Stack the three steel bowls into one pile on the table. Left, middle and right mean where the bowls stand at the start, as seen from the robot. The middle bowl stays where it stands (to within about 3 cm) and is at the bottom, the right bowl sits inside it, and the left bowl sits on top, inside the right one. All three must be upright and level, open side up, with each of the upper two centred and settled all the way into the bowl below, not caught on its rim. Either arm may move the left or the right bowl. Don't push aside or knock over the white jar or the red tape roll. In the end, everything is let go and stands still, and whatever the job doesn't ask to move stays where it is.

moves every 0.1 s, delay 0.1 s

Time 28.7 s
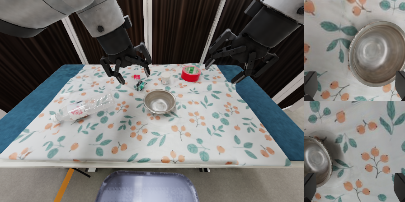C547 R555548322470595512588532465085e583428215 L489557329531595502595469506085e440425241

L501496499
L502497499
L502499500
hold
hold
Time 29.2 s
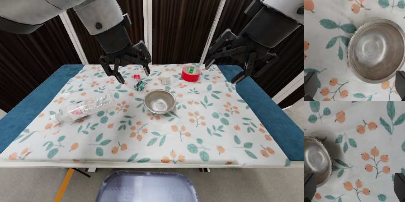C547 R555548322470595512588532465085e583428215 L489555328532595502595468505085e440425240

hold
hold
hold
hold
hold
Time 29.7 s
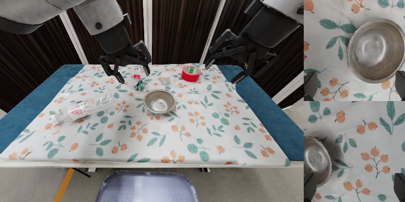C547 R555548322470595512588532465085e583428215 L489555328532595502595468505085e440425240

hold
hold
hold
hold
hold
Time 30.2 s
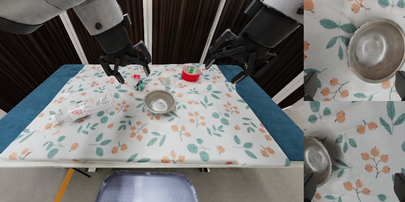C547 R555548322470595512588532465085e583428215 L489555328532595502595468505085e440425240

hold
hold
hold
hold
hold
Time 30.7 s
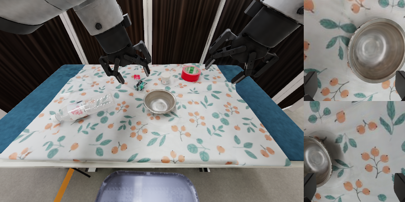C547 R555548322470595512588532465085e583428215 L489555328532595502595468505085e440425240

done
